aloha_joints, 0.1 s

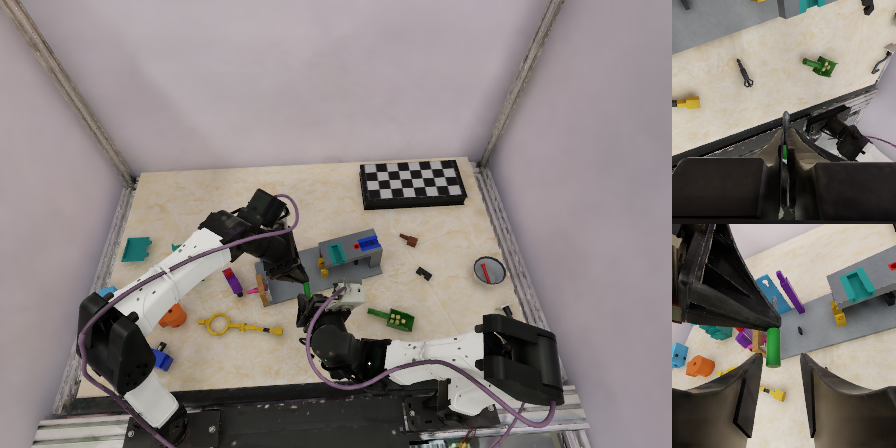R joints 75 78 32 30 60 41, 223 -9 182, 96 23 -16, 14 -88 -46, 41. L joints -37 99 89 -53 18 -48, 271 8 194, 14 -50 -85, 7 -85 51, 5. Camera -131 -43 983, 56 -3 -83, -6 -100 0
[-0.644, 1.724, 1.547, -0.926, 0.308, -0.831, 0.06, 1.305, 1.366, 0.563, 0.517, 1.051, 0.720, 0.45]

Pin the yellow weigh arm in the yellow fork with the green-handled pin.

[-0.644, 1.724, 1.547, -0.926, 0.308, -0.831, 0.00, 1.280, 1.389, 0.566, 0.575, 1.002, 0.693, 0.46]
